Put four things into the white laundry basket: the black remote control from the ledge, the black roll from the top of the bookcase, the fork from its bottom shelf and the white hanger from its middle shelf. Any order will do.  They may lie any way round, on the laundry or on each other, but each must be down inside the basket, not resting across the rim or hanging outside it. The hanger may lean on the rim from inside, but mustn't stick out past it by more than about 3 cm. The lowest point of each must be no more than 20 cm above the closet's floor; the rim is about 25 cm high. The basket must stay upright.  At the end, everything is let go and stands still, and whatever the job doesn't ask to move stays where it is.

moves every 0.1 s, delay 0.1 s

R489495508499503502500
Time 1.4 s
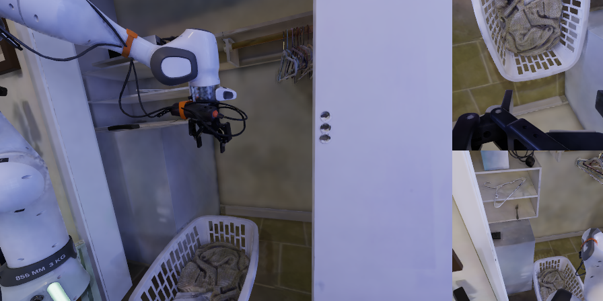C512 R481531405494595529412481544088e377441339

R477490516497506505500
R471487520497507505500
R465482523496508506500
R463479522496509507500
R461478522495510507500
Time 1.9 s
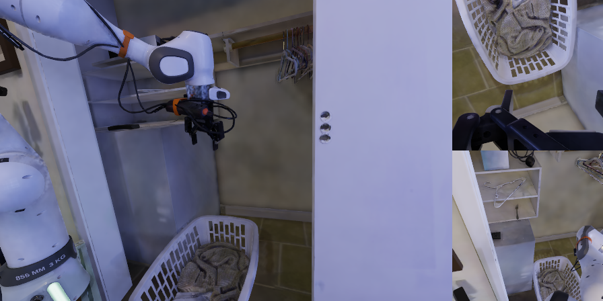C512 R474529412490596527417477551088e375441339

R469482515496508505500
R469482516495509505495
R467482516495510506495
R463480520495510507495
R470483516496508506500
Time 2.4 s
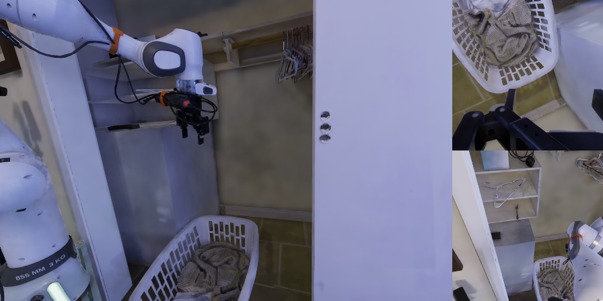C512 R462523420486596524425474561083e372441338

R469483518496508506500
R467482519496510507500
R462480523496511508500
R468482519497509507500
R467482520497509507500
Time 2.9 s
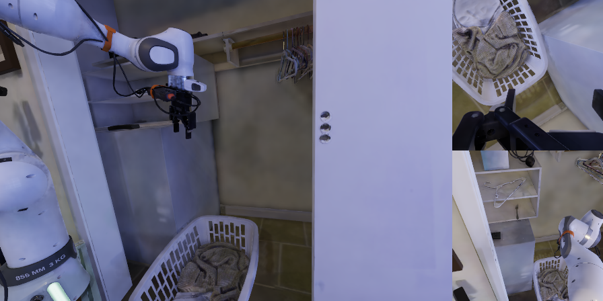C512 R452519427482596521433472569083e371441338

R466481521497509508500
R462480524496510508500
R469483519497508507500
R468483520496509507496
R466482521496510508500
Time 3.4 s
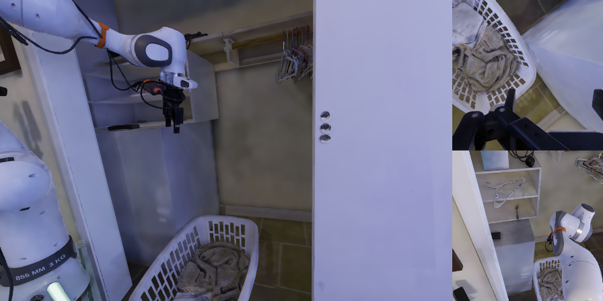C512 R439512437476595519444471578082e370441339

R463481524496511509500
R470484521496508507500
R470484521496508507500
R468484523495509508500
R464482526495511509500
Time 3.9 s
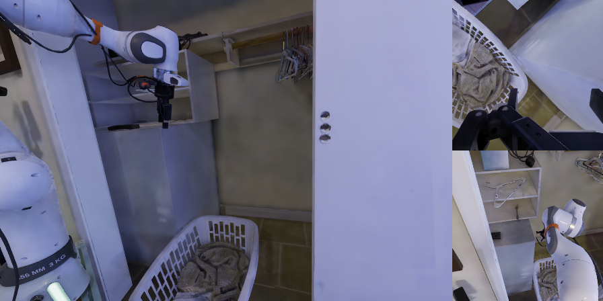C512 R427507444471594518455470584079e369441340

R471485522496509508500
R470485522496508508500
R468484523495509509500
R464482526495510509500
R471485522495508508500
